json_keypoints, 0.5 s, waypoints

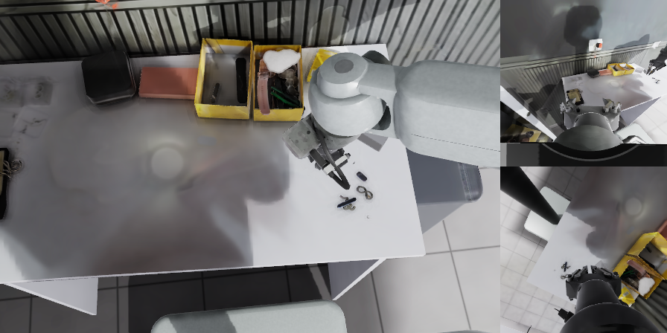R 445 -143 56, 9 -1 -100, 83 55 7, 14. L 297 449 200, 75 -32 -58, -38 -93 2, 89. Camera 112 4 915, 36 -3 -93, -9 -100 0
{"right": {"points": [433.5, -141.8, 175.7, 430.5, -152.2, 55.0, 458.7, -133.7, 57.4]}, "left": {"points": [207.7, 486.8, 269.7, 276.8, 397.9, 201.0, 318.2, 499.1, 198.8]}}

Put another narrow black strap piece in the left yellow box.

{"right": {"points": [381.8, -204.3, 154.9, 366.8, -210.2, 34.8, 397.7, -199.5, 34.9]}}
